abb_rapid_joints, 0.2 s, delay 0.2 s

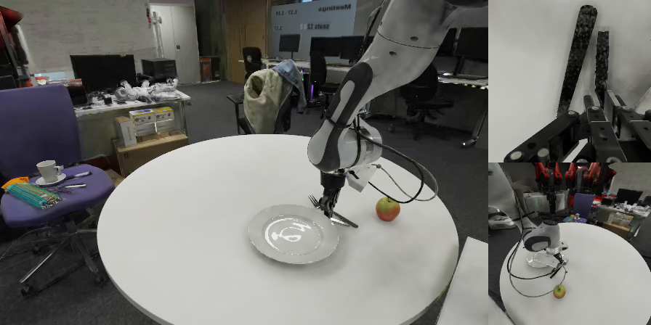R joints -6 32 -9 -131 15 161 -37, 490 -151 17, -1 1 -100, -14 99 1, 11. Camera 171 533 549, 64 -64 -43, -71 -70 -2
MoveAbsJ [-6.0,31.7,-9.4,-130.6,14.9,160.9,-36.6], vmax, fine, tool0;
g_MoveTo 10.8;

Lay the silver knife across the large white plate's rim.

MoveAbsJ [-5.5,30.9,-10.1,-131.2,14.4,160.8,-36.0], vmax, fine, tool0;
g_MoveTo 0.0;
